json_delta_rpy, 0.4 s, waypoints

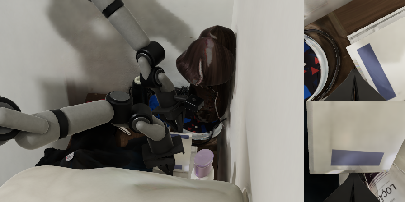R 537 -100 81, 26 -6 -96, 94 22 25, 0. L 543 97 66, 35 -20 -92, -46 -89 1, 0. Camera 597 -948 934, -10 80 -59, 99 13 0

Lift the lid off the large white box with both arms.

{"right": {"position": {"x": -34.4, "y": 14.0, "z": 31.8}, "rotation": {"roll": 0.4, "pitch": -1.0, "yaw": 1.9}}, "left": {"position": {"x": -49.0, "y": -5.6, "z": -1.2}, "rotation": {"roll": -1.7, "pitch": 0.0, "yaw": 0.3}}}
